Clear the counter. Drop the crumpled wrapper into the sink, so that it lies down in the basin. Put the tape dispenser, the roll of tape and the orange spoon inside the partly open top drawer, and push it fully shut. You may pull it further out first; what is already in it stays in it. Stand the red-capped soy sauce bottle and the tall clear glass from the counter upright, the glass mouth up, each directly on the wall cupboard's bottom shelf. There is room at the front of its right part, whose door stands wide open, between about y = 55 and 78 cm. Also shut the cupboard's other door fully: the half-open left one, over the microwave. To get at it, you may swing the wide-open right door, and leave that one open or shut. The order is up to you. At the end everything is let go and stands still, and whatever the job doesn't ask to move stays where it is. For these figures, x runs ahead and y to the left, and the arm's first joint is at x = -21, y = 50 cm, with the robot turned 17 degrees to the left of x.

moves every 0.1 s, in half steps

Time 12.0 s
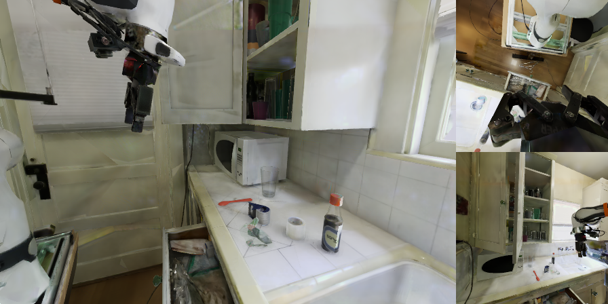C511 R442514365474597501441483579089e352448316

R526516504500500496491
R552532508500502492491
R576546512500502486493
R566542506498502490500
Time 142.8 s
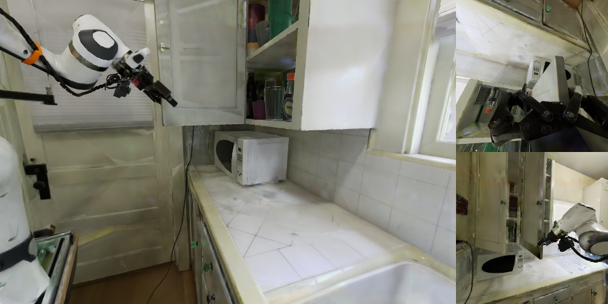C511 R448497440560568542439505579089e355450308

R530506428510494504500
R534508428510492504500
R528508438508492504500
R534508436510492504500
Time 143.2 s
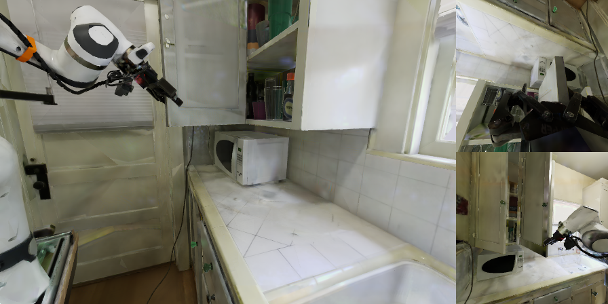C511 R457497428560568542439504579089e354453301

R538508436510490504500
R532508446510490504500
R538508446510492504500
R542508446510492502500
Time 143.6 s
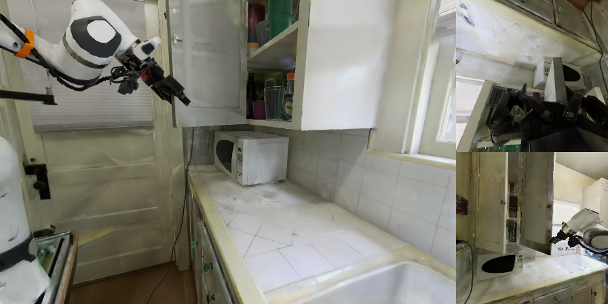C511 R465497418559569543438504579089e355455298

R536510456510492502500
R544510456508492502500
R550510454508492502500
R546508462508492502500
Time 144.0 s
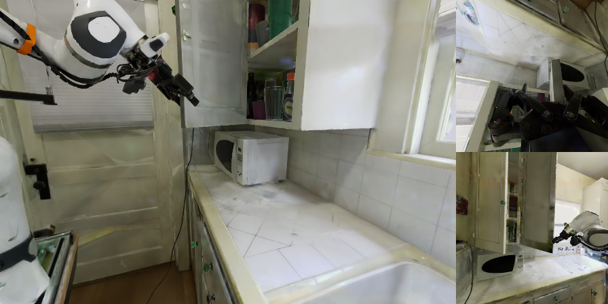C511 R472497411558569544437503578089e356455296

R554504462508492502500
R562502464508492502500
R558500474508492502500
R512500476508494502500
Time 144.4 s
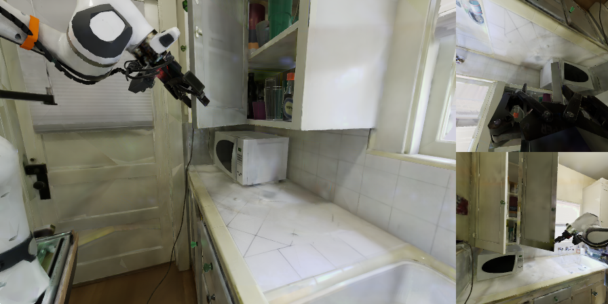C511 R482497402557569545436503577089e358456293

R466498480508494502500
R428498478508494502500
R424502478508494502500
R406508484506496502460
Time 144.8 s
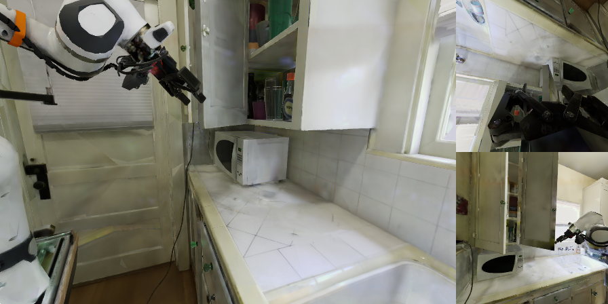C511 R478495399557568546435503576087e355460289

R394514492506498504460
R388518502506498504460
R408524530506500506460
R430528556508502506460
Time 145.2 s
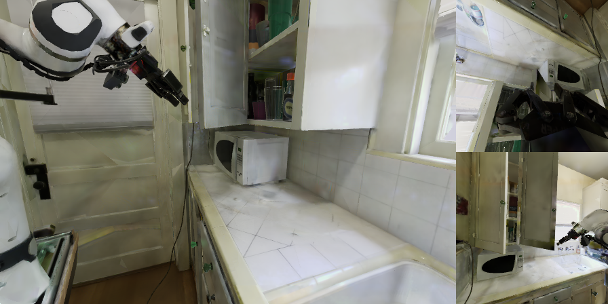C511 R467495400557568546434504575057e348467285

R448532578506504506460
R466530572506504508460
R476526584508502506462e532456536
R482522592508502506472e540448546
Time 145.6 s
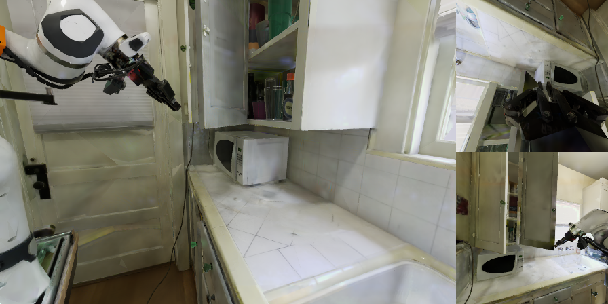C511 R460498409557569545436504576013e349463289

R480516604508502506482
R484510592508500506491
R486506596506500504500
R486504600508500504500
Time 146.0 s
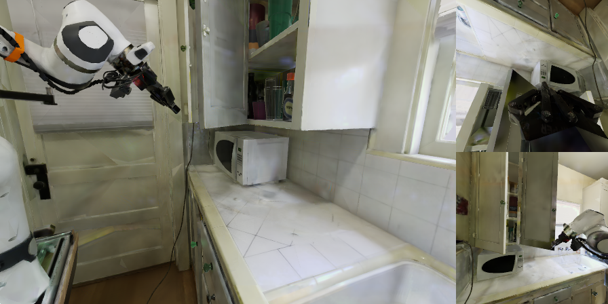C511 R457500421557569544436504576000e353456296

R482502608508502504500
R484502592508502504500
R484502594506502504500
R484500598506500504500
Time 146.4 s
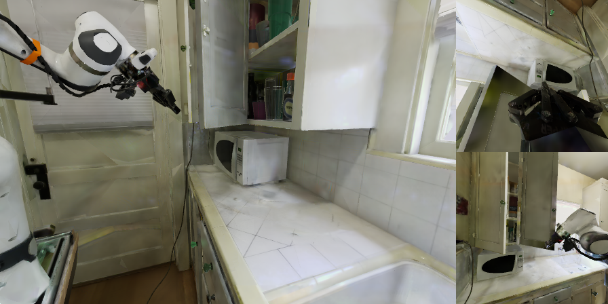C511 R455501432556570544436503577000e356451304

R482498606508500504500
R486500590508502502500
R488502592508502502500
R490500594508502502500
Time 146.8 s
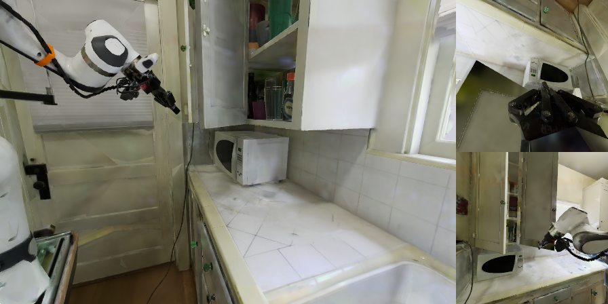C511 R451501445556570544436503576000e360446314

R490498602506502502500
R494498586506502502500
R494500588506504502500
R494500590506504500500
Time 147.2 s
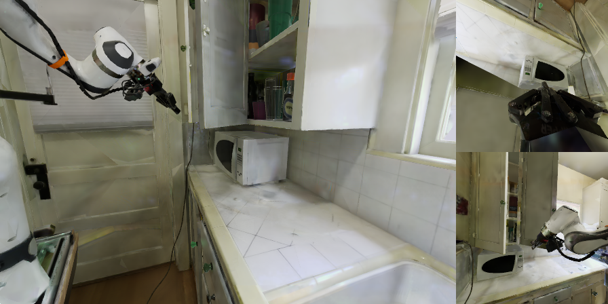C511 R448501457555570545435502576000e363444323

R490498598506504500500
R492500582504504502500
R492500584504504502500
R494500588504506502500
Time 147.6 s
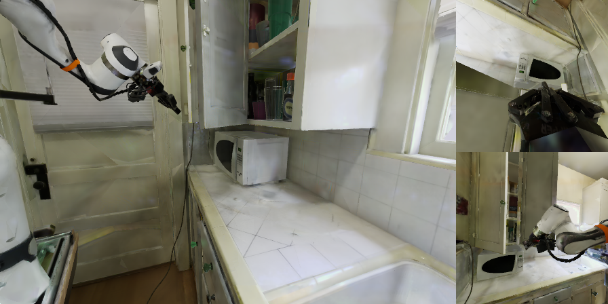C511 R445501470555570546435502576000e367442332

R490498596504506502500
R492500580502506502500
R492500584502506502500
R494500588502508502500
